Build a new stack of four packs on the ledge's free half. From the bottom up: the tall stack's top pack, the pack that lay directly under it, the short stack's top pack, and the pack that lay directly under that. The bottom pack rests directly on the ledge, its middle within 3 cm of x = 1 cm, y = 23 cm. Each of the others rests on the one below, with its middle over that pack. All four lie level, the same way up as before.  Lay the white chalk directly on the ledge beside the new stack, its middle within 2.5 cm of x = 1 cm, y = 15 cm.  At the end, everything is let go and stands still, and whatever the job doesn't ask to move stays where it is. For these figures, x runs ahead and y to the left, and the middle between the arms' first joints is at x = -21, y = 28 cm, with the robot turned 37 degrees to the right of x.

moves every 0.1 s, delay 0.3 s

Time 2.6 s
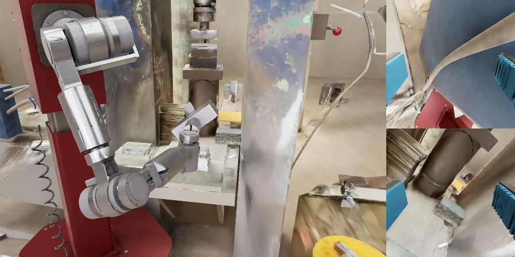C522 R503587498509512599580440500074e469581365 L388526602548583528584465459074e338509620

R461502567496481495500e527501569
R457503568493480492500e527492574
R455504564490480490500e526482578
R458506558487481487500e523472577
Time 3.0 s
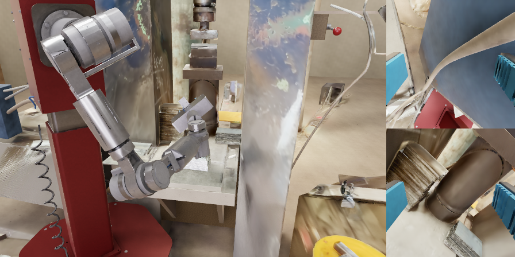C522 R492589521488514598577438518074e477584386 L388526602548583528584465459074e338509620

R464509549484483484500e519463575
R474510539482486482500e513457570
R487509530482489480500e507453562
R498507523484493479500e501453553
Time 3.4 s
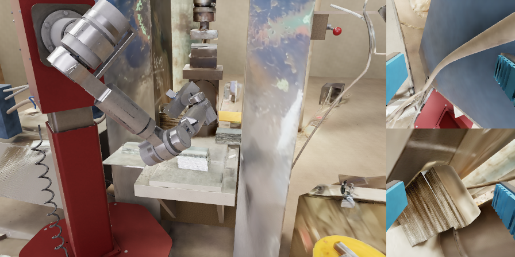C522 R474592547465535587558435549074e488576418 L388526602548583528584465459074e338509620

R507504516486497480500e497458542
R512501510488499483500e495464532
R513498506491500487500e494472523
R508497503495501492500e496484513
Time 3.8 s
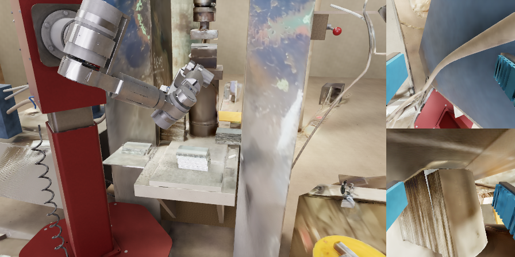C522 R470597559469565569532438572074e491558442 L388526602548583528584465459074e338509620

R503498501498500497500e498494504
hold
hold
hold
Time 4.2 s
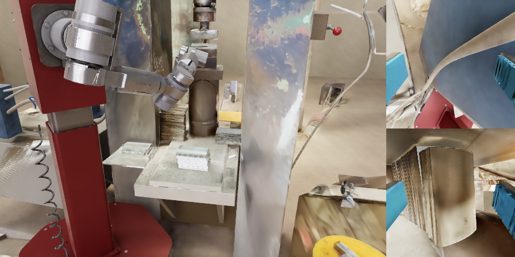C522 R474597561480576561522443579074e489548451 L388526602548583528584465459074e338509620

hold
R500505503
R500510505500501500500
R500510505
R501509504
